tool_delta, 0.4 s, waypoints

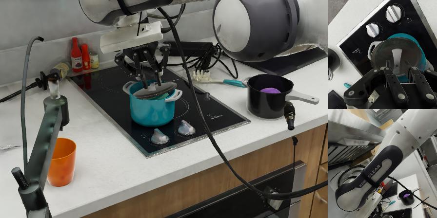R -29 495 1032, 27 96 8, -96 26 8, 31. Camera 599, 0 48 88, 100 0 0

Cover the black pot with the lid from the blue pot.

R500500500500500500497
